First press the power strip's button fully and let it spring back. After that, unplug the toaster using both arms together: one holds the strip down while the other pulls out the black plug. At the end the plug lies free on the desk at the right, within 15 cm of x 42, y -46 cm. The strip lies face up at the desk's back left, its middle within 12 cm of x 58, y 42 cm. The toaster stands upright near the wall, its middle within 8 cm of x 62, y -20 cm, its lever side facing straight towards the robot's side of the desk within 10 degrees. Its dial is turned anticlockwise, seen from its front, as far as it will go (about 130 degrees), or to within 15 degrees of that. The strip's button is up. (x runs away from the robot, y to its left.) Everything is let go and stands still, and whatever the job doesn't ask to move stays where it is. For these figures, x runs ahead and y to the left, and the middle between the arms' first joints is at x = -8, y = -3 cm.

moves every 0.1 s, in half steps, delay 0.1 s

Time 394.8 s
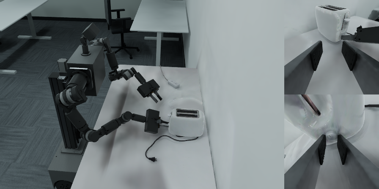C534 R543804600590541517490556418021e420781547 L529780639561547437428500431038e453779738

R500500500500500500495
R500500500500500500495
R500500498482500502495
R500500498466500504505
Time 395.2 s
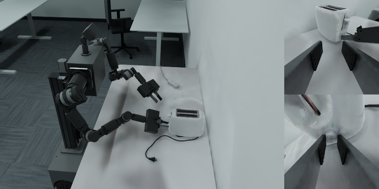C534 R543805600589542516490553416021e421781547 L529780639561547437428500431038e453779738

R500500498462500506500
R500500498460500506500
R500502496460500504500
R502502496460500504500
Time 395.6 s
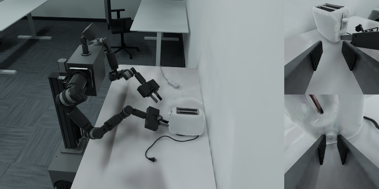C534 R543803601588547502489526404021e427778551 L529780639561547437428500431038e453779738

R500502496458500505500
R500500500500500500500
R500500500500500500500
R499506492486500502500
